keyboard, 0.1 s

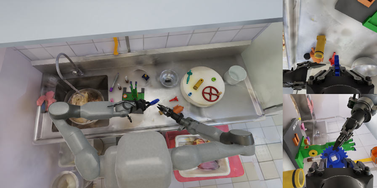R 118 1096 290, -83 -3 55, 9 -99 10, 45. L 56 1091 309, 65 70 29, -44 4 90, 12. Camera 1285, -1 94 34, 100 2 0

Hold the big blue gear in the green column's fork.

R> d2 s1 L> x12
